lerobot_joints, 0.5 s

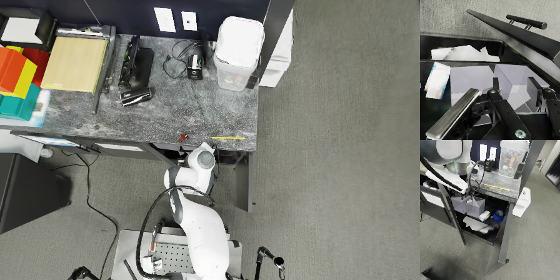R joints -27 55 29 -95 -10 149 -13, 698 43 -61, 10 31 -95, -22 93 28, 39. Camera 538 -96 1039, 25 4 -97, 14 -99 0
{"j1.pos": -27.0, "j2.pos": 54.8, "j3.pos": 29.3, "j4.pos": -94.7, "j5.pos": -10.3, "j6.pos": 149.0, "j7.pos": -13.0, "grip.pos": 46}

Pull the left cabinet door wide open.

{"j1.pos": -22.1, "j2.pos": 52.8, "j3.pos": 28.5, "j4.pos": -99.8, "j5.pos": -10.6, "j6.pos": 154.7, "j7.pos": -6.8, "grip.pos": 47}
